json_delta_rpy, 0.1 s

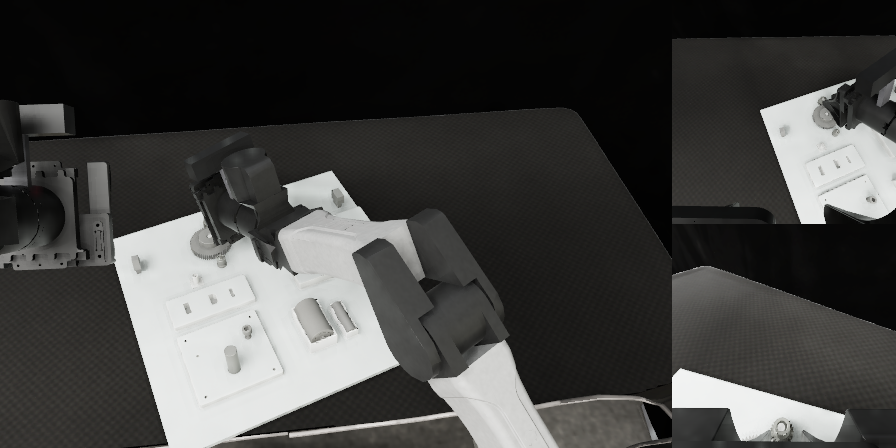R 562 141 35, 74 56 -37, 61 -79 2, 26. L 341 255 213, 74 0 -68, -1 -100 0, 74. Camera -114 1 711, 69 -4 -72, -6 -100 0

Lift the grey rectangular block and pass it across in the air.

{"right": {"position": {"x": -0.1, "y": 0.1, "z": -1.1}, "rotation": {"roll": -0.1, "pitch": 0.1, "yaw": 0.0}}}
